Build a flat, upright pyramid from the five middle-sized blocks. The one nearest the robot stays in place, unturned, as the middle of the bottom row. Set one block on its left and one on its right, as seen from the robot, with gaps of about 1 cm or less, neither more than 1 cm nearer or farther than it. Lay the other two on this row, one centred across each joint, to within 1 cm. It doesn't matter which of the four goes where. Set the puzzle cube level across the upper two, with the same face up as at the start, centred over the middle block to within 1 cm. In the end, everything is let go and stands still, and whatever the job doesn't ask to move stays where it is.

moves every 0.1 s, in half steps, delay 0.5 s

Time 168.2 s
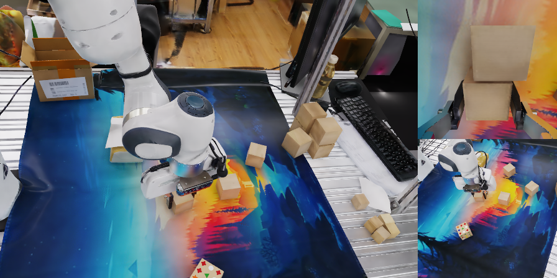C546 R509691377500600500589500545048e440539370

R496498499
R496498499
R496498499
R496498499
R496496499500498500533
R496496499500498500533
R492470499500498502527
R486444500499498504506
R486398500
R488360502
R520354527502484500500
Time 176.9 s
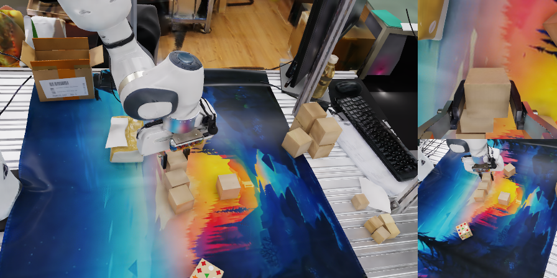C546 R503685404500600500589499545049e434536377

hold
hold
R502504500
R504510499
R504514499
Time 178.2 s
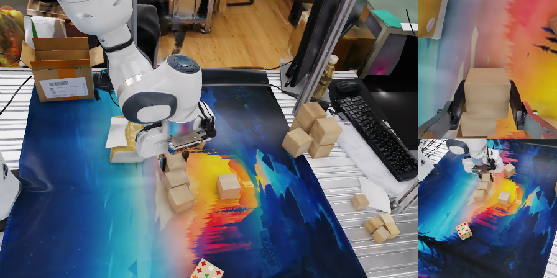C546 R502687403501600500589499546049e436536377

R504502503
R504502503
R504502503
R504502501
R504502501
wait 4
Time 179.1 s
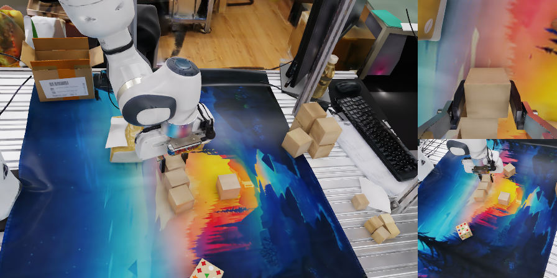C546 R502688404501600500589499545049e437537377

hold
R500498500498500502532
R498498500498500502532
R494470499498500502526
R486444496499500504506
R486410496
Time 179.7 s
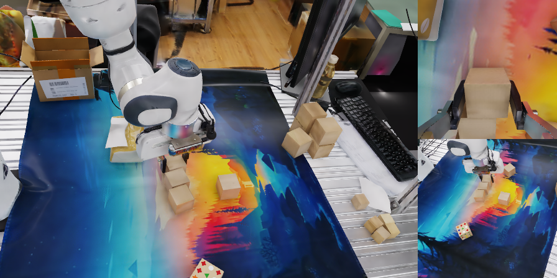C546 R503689404500600500589499545049e437537377

R484380496
R499384520500482502500
R514402543502464500500
R533438580504440501500
R549468608504424503500
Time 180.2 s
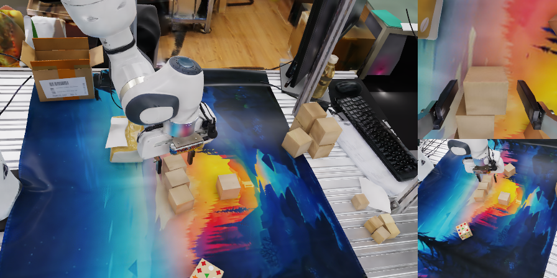C546 R503686404500600499589501545080e435536378

R559496622504416503500
R566518629503414505500
R559534608501426506500
R548542586501438508500
R534542556499456508500
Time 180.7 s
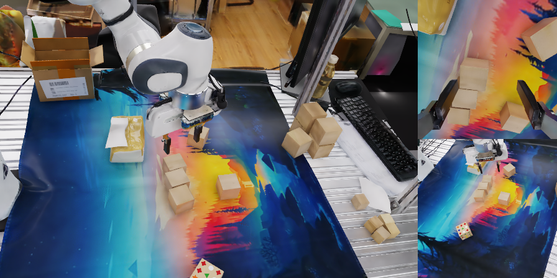C546 R508670413502600498576499565080e428533379

R521538535499468506500
R511524518499480504500
R502510510499488504500
R501500506500492502500
R499494504500494502500
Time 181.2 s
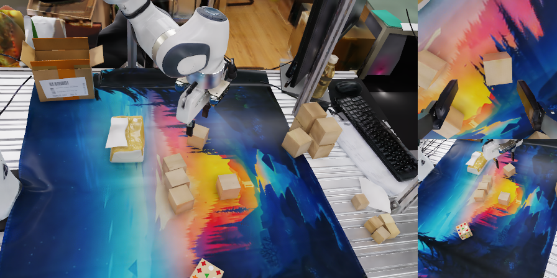C546 R518673432502600500541499591080e438538382

R497494504500494502500
R498494502500494502500
R496496501
R496496501
R498496500
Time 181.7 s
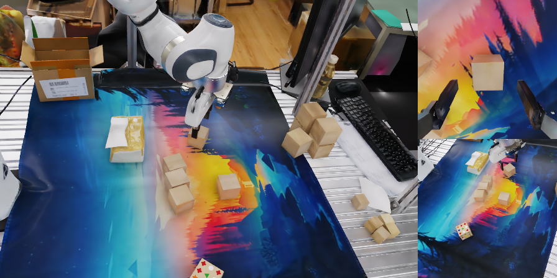C546 R519677434501600500535500594080e443542383

hold
hold
hold
hold
R502520500
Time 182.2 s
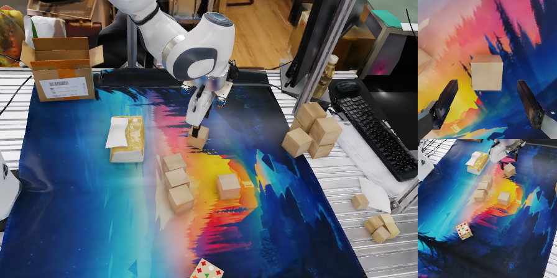C546 R519677434501600499533500595080e443542383

R504540501502500498500
R506560503
R509578505
R512576504
R513568506
R513546508503504494460
R513526510501504494460
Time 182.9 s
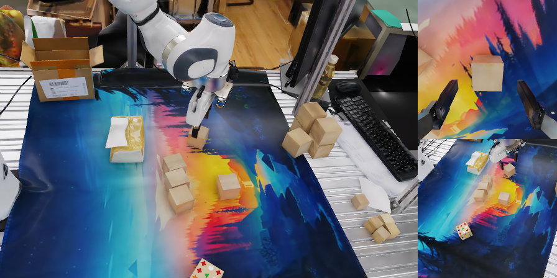C546 R519679434500600499532501595080e445543383

R511514510501504494460
R509508507499502494460
R507508507499502494460
R507510507499504494460
R496482497498508498490
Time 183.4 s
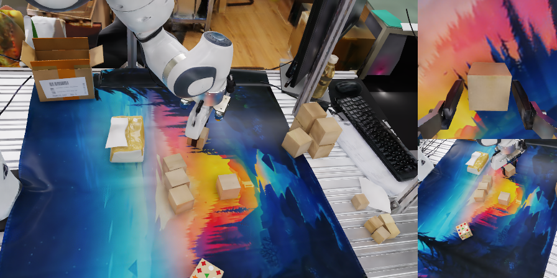C546 R519688434499600501531499595048e450547384

R486454488498510502490
R469418453497532504490
R451384420497552506490
R438378390499574506490
R426384370499586504490
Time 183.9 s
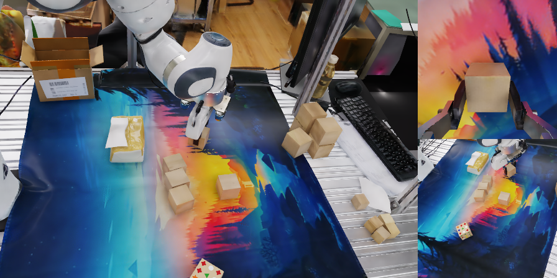C546 R520688434501600500533499594048e449546384

R420410361500592502490
R416436358500596500490
R422464371500590500490
R432484387502582498490
R446502415504564499490
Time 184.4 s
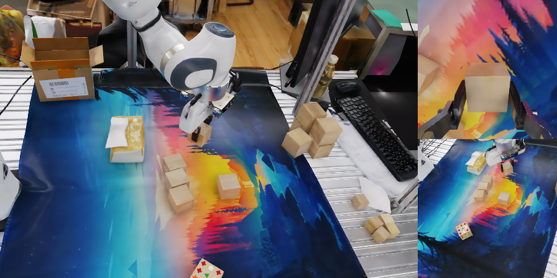C546 R518675424500600500561500579048e440540381

R457512437504550499490
R465516460504532499490
R471516477504522501490
R477508489504512501490
R483502493504508501490
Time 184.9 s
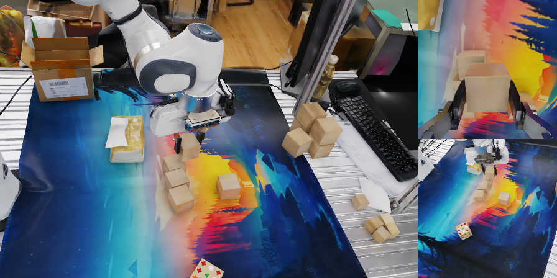C546 R509670402500600498593501537048e426532376

R487500494504506501490
R489498494504506501490
R489498494
R489498494
R490496497
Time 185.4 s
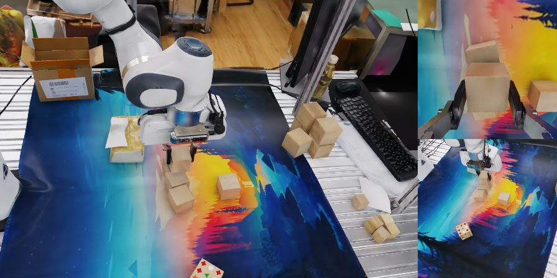C546 R506674397500600498597501525048e425532375

R494494499
R496492501
R498490500
R498492500
R498494498
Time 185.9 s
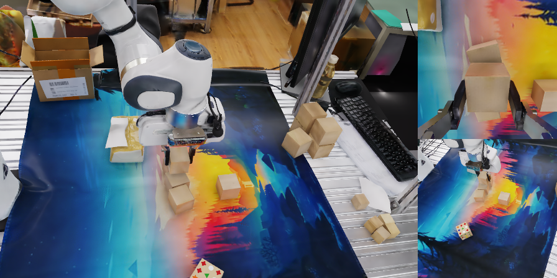C546 R505674397499600500598501521048e425531375

R498496500
hold
hold
hold
hold
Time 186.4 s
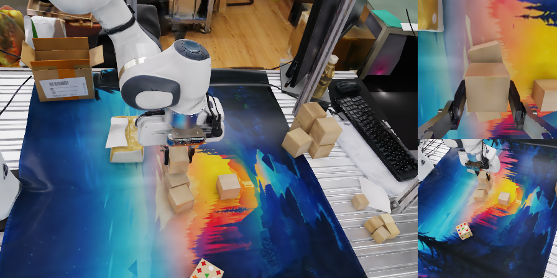C546 R505674397500600500598500522048e424531375

R502508500500500500490
R506514499500498498490
R506518499
R508524499
R508526499
R510528499
R510526499
R510526499
R512524500502500500533
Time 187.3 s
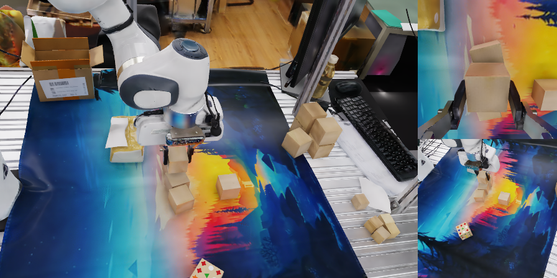C546 R504673397500600500597500522048e423531375

R512522500502500500533
R504496499500500502526
R496470499497500504506
R496428499
R496386499497500506500
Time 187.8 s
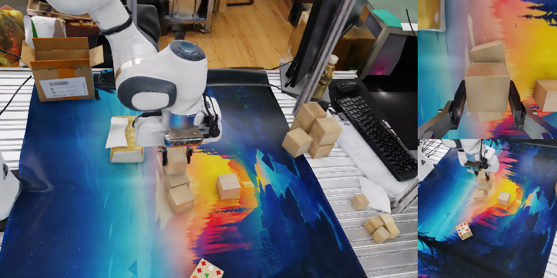C546 R504674397501600500597499522054e423531375

R535386495500498502500
R570402492
R621460486501498496500
R661514479501498496500
R672566473
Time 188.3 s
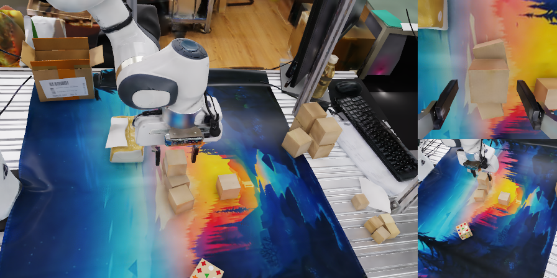C546 R504669396498600500597502522079e421530375

R674606469
R643620475497498506500
R610618480497496506500
R572596489495496505500
R546572491493496503500
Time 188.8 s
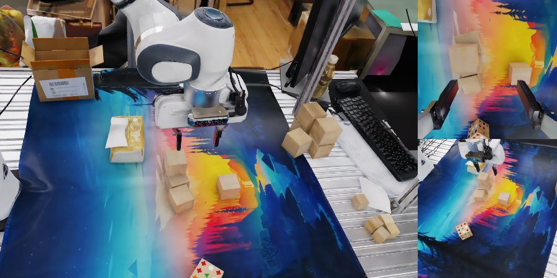C546 R521656394504600501597496523079e422531374

R529542492494498501500
R522522491494498499500
R518512490492498497500
R516512490492498497500
R514512490492498499500
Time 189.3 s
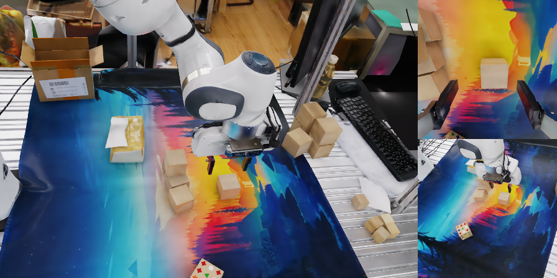C546 R537674392499600503597500524079e443541372

R514512490494498499500
R511512494
R510512498
R508512501
R506508503
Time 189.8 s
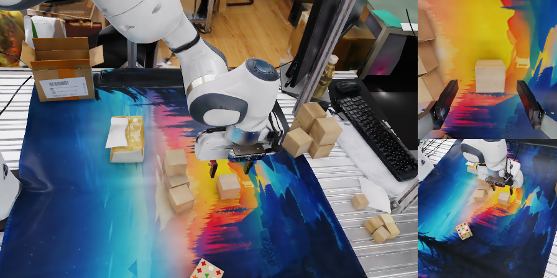C546 R538675391500600502597500525079e446543372

R503504505
R500498502
R498496502
R498496500
R496496497
